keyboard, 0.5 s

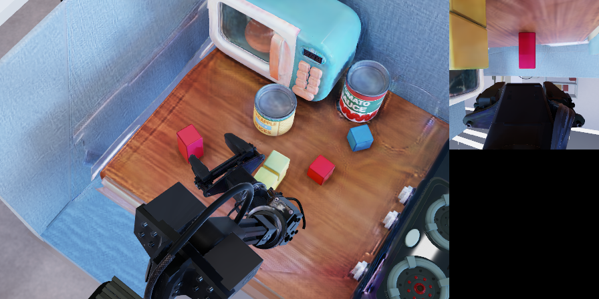R -15 761 365, -55 32 77, -81 -1 -58, 51. Camera 848, 0 90 44, 100 0 0

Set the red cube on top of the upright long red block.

> d45 f2 s1 k15 q4 l13
